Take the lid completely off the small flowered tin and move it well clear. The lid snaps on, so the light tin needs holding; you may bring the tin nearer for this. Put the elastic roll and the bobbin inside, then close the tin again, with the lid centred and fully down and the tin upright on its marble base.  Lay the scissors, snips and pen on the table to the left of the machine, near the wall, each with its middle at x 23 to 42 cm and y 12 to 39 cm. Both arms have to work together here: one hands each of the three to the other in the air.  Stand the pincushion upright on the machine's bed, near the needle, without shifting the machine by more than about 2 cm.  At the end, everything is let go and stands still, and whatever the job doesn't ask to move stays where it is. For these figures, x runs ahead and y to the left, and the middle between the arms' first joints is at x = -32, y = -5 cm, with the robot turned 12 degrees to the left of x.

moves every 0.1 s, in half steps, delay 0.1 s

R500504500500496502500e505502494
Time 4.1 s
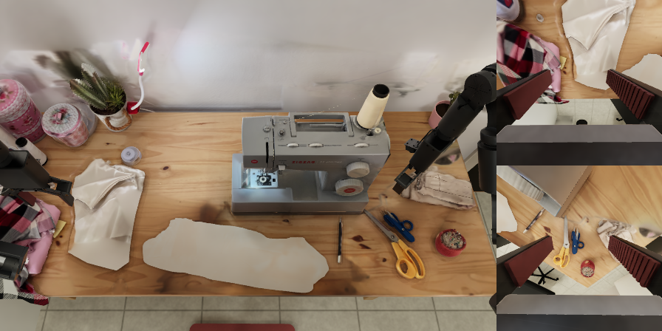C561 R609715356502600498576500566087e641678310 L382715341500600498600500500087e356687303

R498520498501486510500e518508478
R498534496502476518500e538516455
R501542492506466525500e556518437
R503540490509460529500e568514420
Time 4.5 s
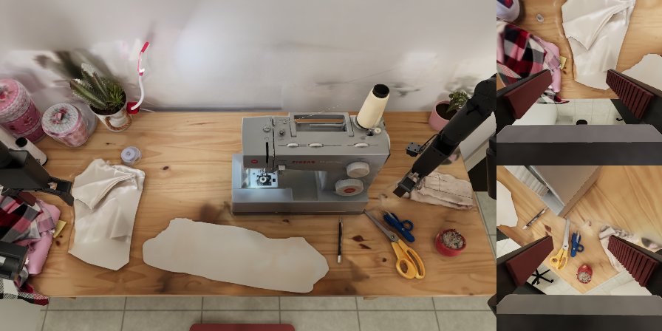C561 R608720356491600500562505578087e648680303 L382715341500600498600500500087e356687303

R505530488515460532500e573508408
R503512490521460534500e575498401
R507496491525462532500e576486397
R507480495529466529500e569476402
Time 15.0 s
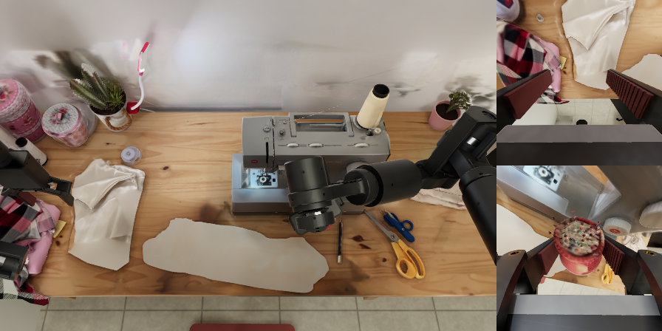C561 R545715339517589543590468529060e599650335 L382715341500600498600500500087e356687303

R469558571540530524500e494508495
R465552575540526528500e492508495
R465544575539518530500e494506495
R465536571538512528500e494506497
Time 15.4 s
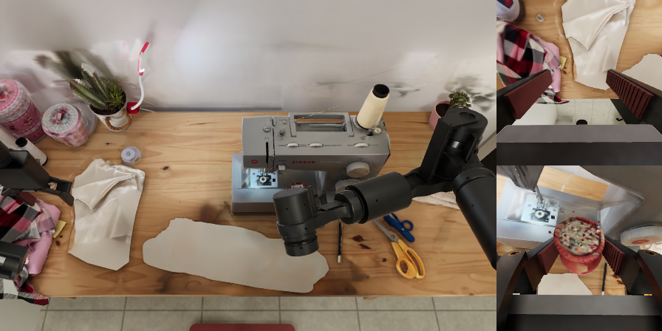C561 R538726355511576564599485501060e598652334 L382715341500600498600500500087e356687303

R467526555532504525500e494504497
R470516539522500520500e496502498
R482508522513498511500e498502500
R495504508506500505500e498500500
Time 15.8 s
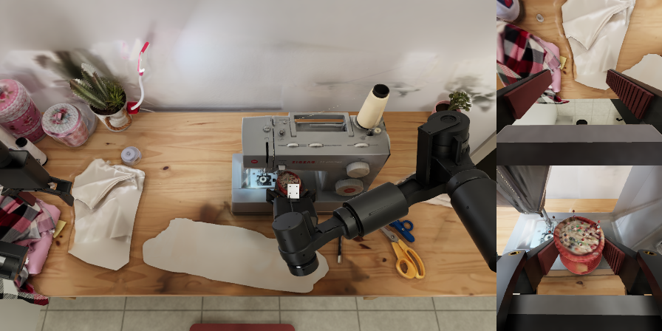C561 R532730364502565576600499498060e597652334 L382715341500600498600500500087e356687303

R500502502
hold
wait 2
R493504507
R488510517
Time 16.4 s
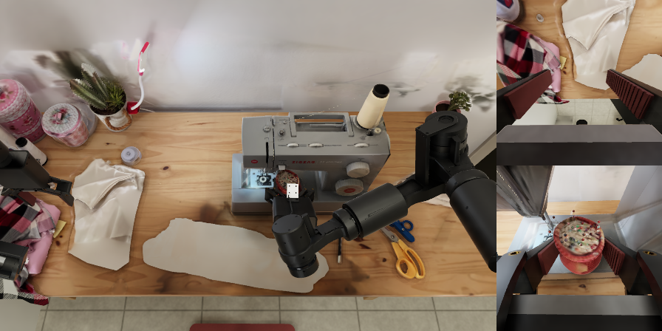C561 R532731364502564576600500497060e597652334 L382715341500600498600500500087e356687303

R486512523
R488510519
R493506509500500500517
R498502502500500500517e494490503
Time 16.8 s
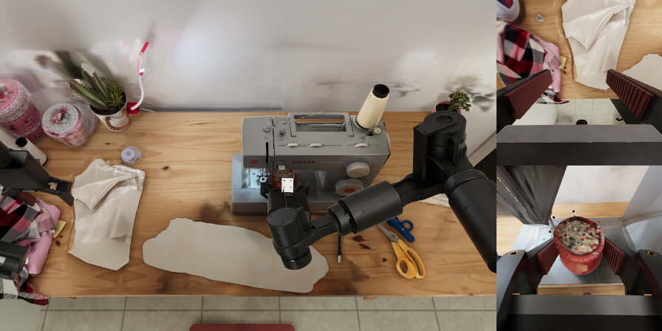C561 R529732369502564577600501497063e596652334 L382715341500600498600500500087e356687303

R500500500500500500513e496490504
hold
hold
hold
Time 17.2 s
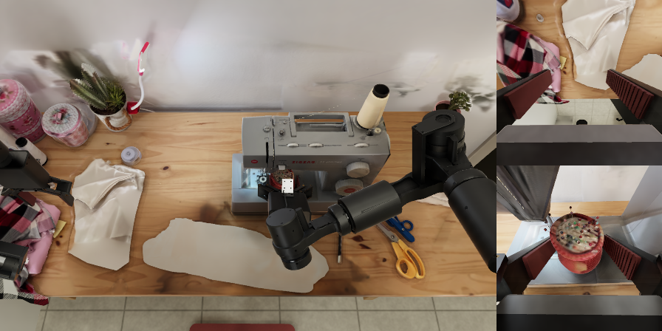C561 R529732368502564577600500497075e595651334 L382715341500600498600500500087e356687303

hold
R499492488500500500510
R500482476500500500510
R488460457502494500509
R477442444504490500500
R448438451510480503500
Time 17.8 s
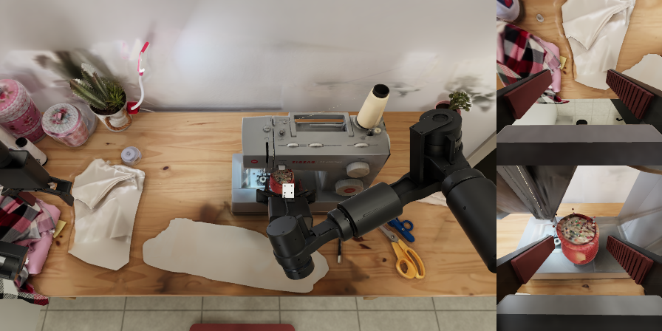C561 R528725360500563578600499501084e592649334 L382715341500600498600500500087e356687303

R427442465516472503500e451460504
R418442474518468504500e449450503
R418444478516468501500
R421446481516470501500
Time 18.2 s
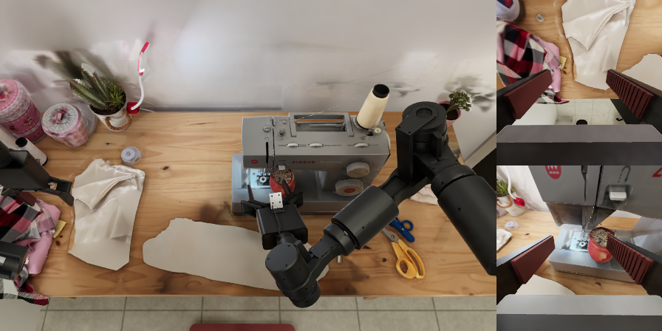C561 R512713355482554582598501521084e583643334 L382715341500600498600500500087e356687303

R424448479516470503500
R447464485512478503500
R465476491508486501500e478462500
R484488497502494500500e482470498
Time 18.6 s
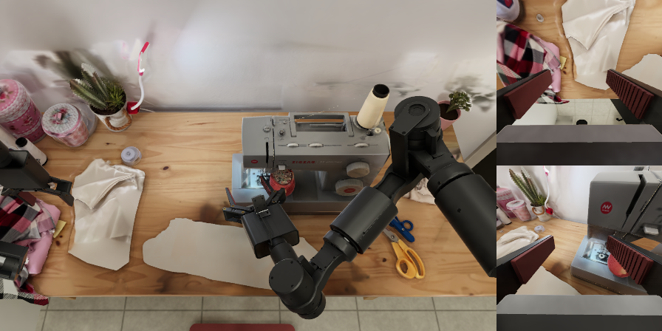C561 R500706351467546582593500537084e579637334 L382715341500600498600500500087e356687303

R494494497
hold
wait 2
L503500508e498496502
L509502535502500498500e495488512
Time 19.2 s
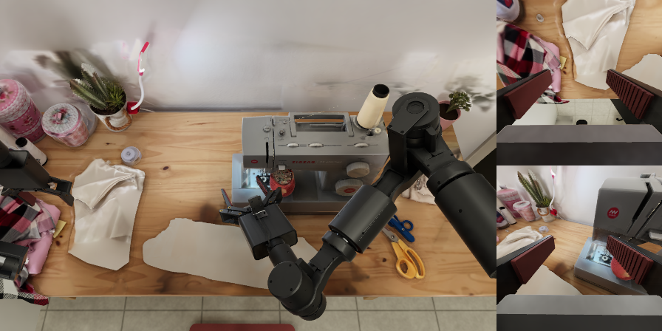C561 R499705351466546582592500538084e577635334 L382715341500600498600500500087e356686304

L514506570504498496500e488478519
L513508604509496495500e483466529
L506510629513494495500e479456532
L490510652514490497500e477446536
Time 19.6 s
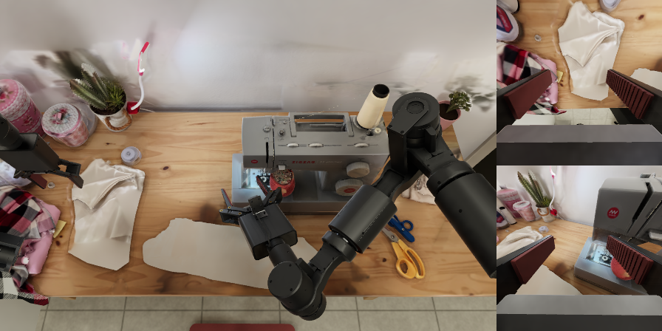C561 R499705351466546582593500538084e577635334 L386717361504600504600496501087e353680308

L467508664518488502500e477440536
L442502667520488504500e477440532
L423498660522488504500e477442528
L412492645524486504500e478448520
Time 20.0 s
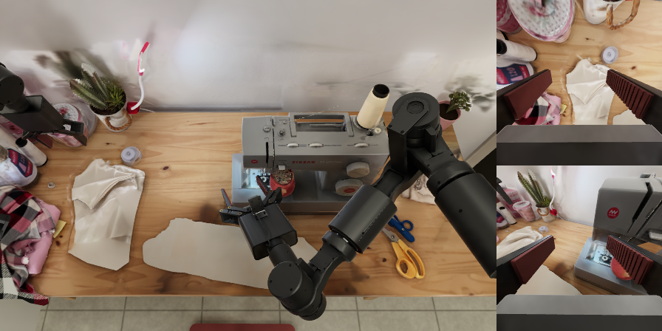C561 R499705351466546582593500538084e577635334 L376718395502598518600497508087e349669315

L409488620520486506500e480454516
L419486589515490507500e487462513
L447490551510494505500e491478507
L478496518e498492504
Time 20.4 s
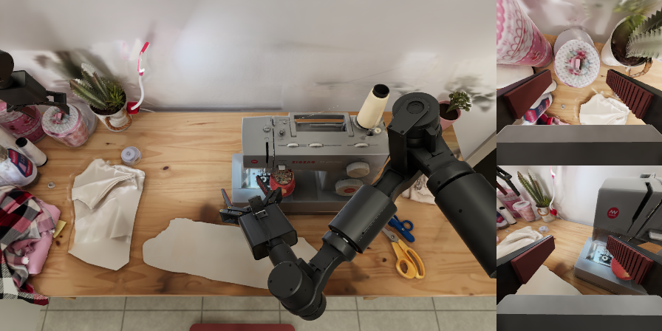C561 R499705351466546582593500538084e577635334 L360716414496596529599500515087e346662317

L496498504
hold
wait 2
L503522506500506500500e502506498
L507562515500518500500e505518492
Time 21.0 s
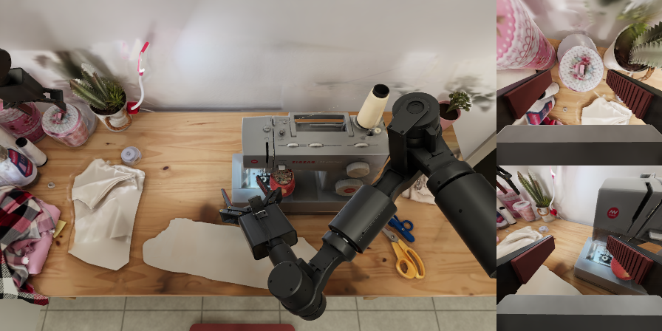C561 R499705351466546582593500538084e577635334 L360716416497595530599499513087e346662317

L507570515500520500500e505520490
L504540502498508500500e503510494
L500512500
hold
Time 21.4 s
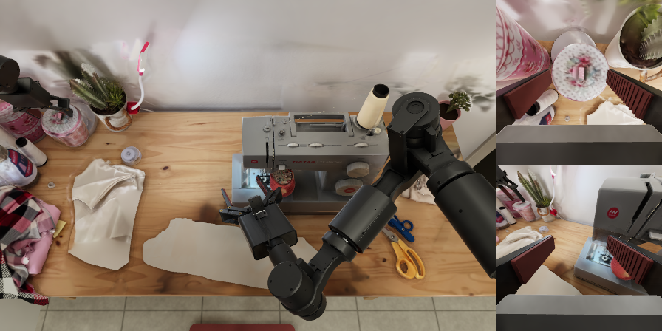C561 R499705351466546582593500538084e577635334 L360726418499596529600500504087e346664316

hold
hold
hold
L502500500500500500460
L500500500500500500460
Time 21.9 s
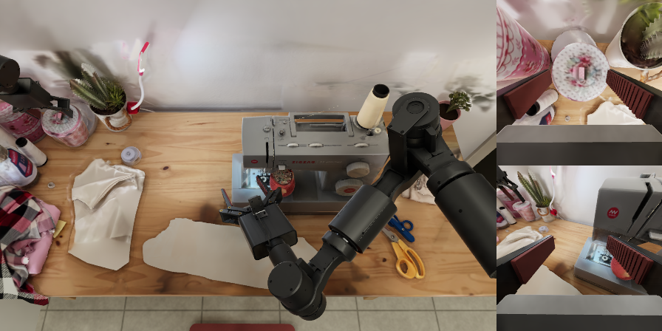C561 R499705351466546582593500538084e577635334 L360726417499596529600500504079e346664316

L500500500500500500460
L500500500500500500460
L500500500500500500461
L500500500500500500474
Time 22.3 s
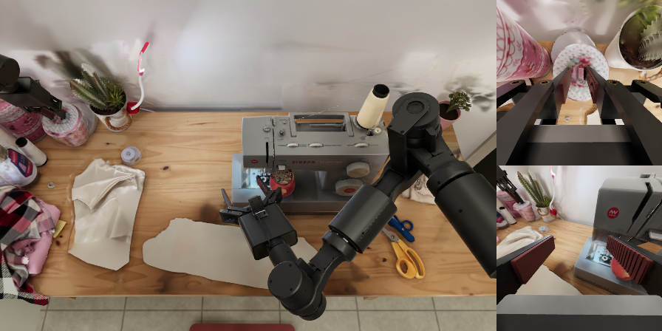C561 R499705351466546582593500538084e577635334 L361725418499595530600500504009e346663316

L500500500500500500492
L500500498500500500494
L500500498500500500494
L498500500500500500494
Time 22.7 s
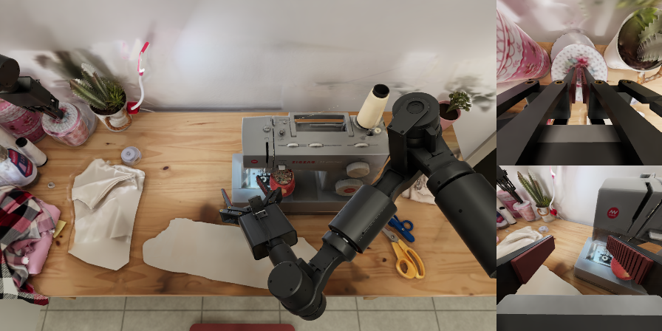C561 R499705351466546582593500538084e577635334 L361725418499595530600500504007e346663316

L503488492
L506476482
L527456470
L544440462500504500494
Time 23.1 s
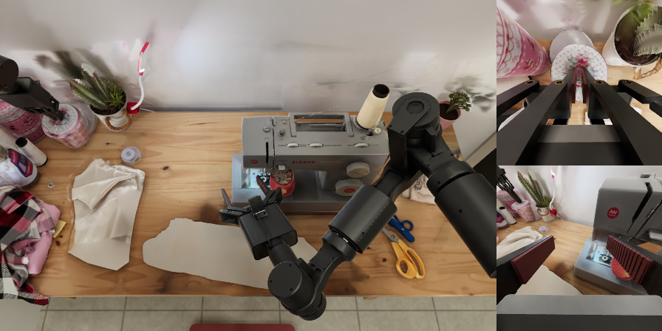C561 R499705351466546582593500538084e577635334 L363722414499596529600500505007e345663316

L560440457500506500494
L570440460502506500494
L578442463502508500494
L578444463502506500494
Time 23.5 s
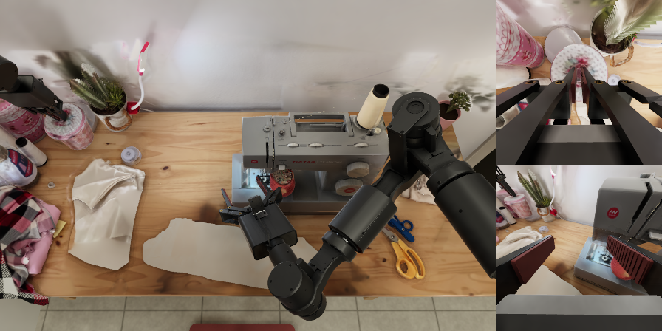C561 R499705351466546582593500538084e577635334 L376709405500596529600500501007e346663317

L580442461502506500494
L580440461500508500494
L576442463500508500494
L574444465502506498494
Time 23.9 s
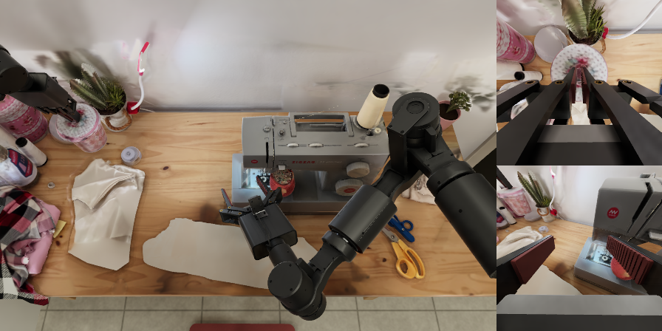C561 R499705351466546582593500538084e577635334 L391698397500596529600500497007e352661322

L555460475
L533476487502504500494
L517488494
L506494499
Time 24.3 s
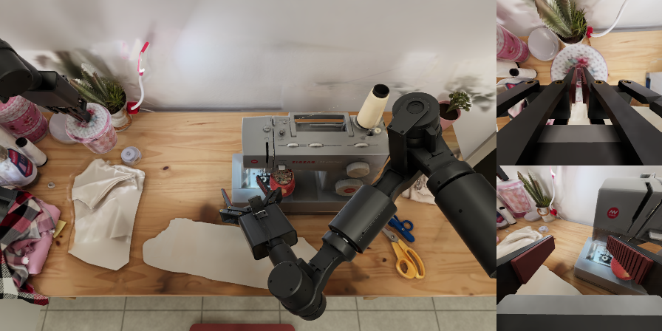C561 R499705351466546582593500538084e577635334 L399693393502595530600500495007e357660325

hold
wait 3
L554550483500518504494e519528494
L678654422499558508494e555594467
L647630427497548506494e547578470
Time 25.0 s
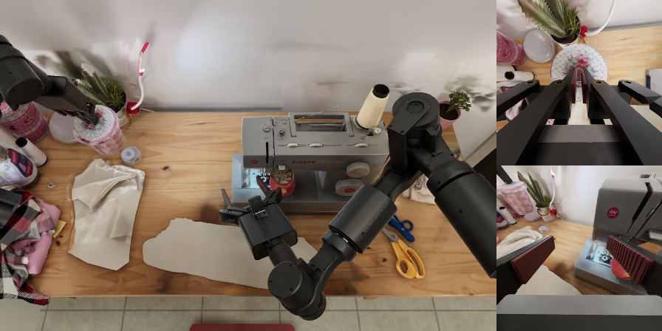C561 R499705351466546582593500538084e577635334 L415705388504595531597503478007e361666323

L687640369496558498494e555594449
L692626355499560492494e554592441
L620580393495536493494e534558461
L527518472498506498494
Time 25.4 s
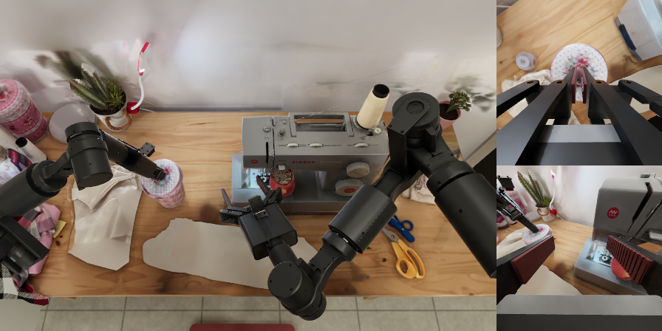C561 R499705351466546582593500538084e577635334 L447727364516596525584500446007e370682315

hold
hold
hold
hold
